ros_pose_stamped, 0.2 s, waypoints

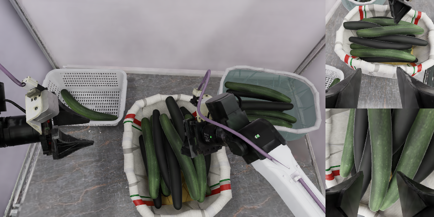R 294 -68 253, 32 49 -81, 37 -85 -37, 51. L 277 189 416, 29 -91 -31, -95 -31 2, 53. Camera 70 20 888, 49 -1 -87, 0 -100 1
right_pose: {position: {x: 0.2944, y: -0.0684, z: 0.2532}, orientation: {x: -0.941, y: -0.147, z: -0.205, w: 0.227}}
right_gripper: {position: 0.0512}
left_pose: {position: {x: 0.2774, y: 0.1892, z: 0.4160}, orientation: {x: 0.657, y: -0.472, z: 0.471, w: 0.351}}
left_gripper: {position: 0.0533}

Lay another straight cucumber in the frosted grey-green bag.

right_pose: {position: {x: 0.2902, y: -0.0595, z: 0.2168}, orientation: {x: -0.953, y: -0.160, z: -0.153, w: 0.206}}
right_gripper: {position: 0.0518}
left_pose: {position: {x: 0.2794, y: 0.1901, z: 0.4139}, orientation: {x: 0.661, y: -0.471, z: 0.469, w: 0.349}}
left_gripper: {position: 0.0534}
